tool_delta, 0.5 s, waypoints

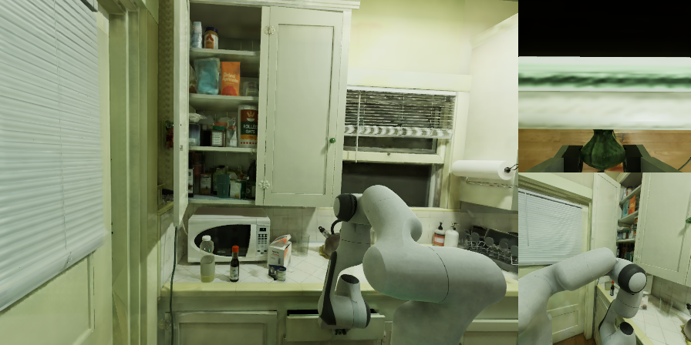R 384 746 873, -1 98 20, 100 0 7, 29. Camera 600, 0 6 100, 100 -4 0

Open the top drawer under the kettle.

R394498478500487502493
